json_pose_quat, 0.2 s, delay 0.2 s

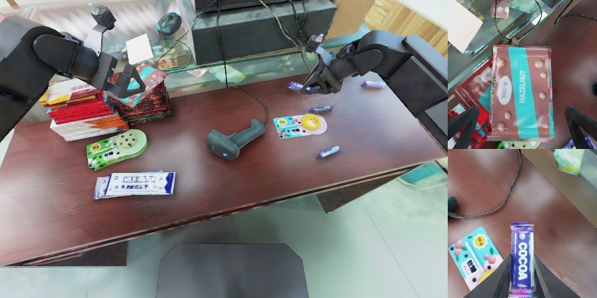R 659 -207 79, 24 51 -83, 90 -45 -2, 24. L 589 257 170, 49 -29 -82, -51 -86 0, 99. Base. Camera 218 28 483, 51 0 -86, 0 -100 0
{"right": {"position": [0.659, -0.207, 0.079], "rotation": [0.161, -0.814, -0.501, -0.244], "gripper": 0.024}, "left": {"position": [0.589, 0.257, 0.170], "rotation": [0.081, 0.920, -0.251, 0.289], "gripper": 0.099}, "base": [0.000, 0.000, 0.000]}

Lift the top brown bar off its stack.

{"right": {"position": [0.600, -0.288, 0.078], "rotation": [0.097, -0.908, -0.296, -0.279], "gripper": 0.018}, "left": {"rotation": [0.081, 0.920, -0.252, 0.289]}, "base": [0.000, 0.000, -0.001]}
